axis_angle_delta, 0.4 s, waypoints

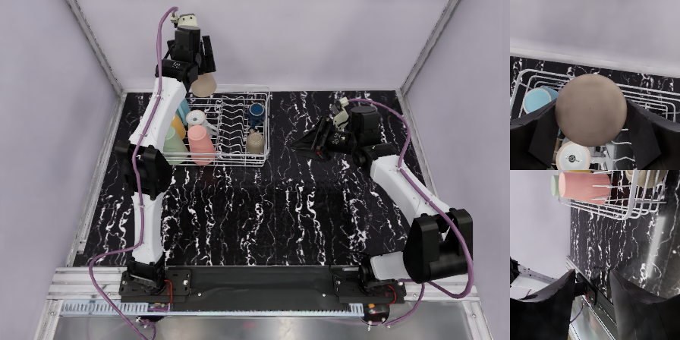R 325 -102 222, 47 78 -40, 8 -49 -87, 39. L 604 203 277, 89 10 -45, 14 -99 5, 67. Camera -174 12 952, 50 1 -86, 0 -100 -1

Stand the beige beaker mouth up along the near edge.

right position: 0.8 0.1 0.3; rotation: 0.98 0.09 0.20 8.7; gripper: 3.8
left position: -6.1 -3.9 0.9; rotation: -0.99 0.00 -0.13 20.0; gripper: 2.7
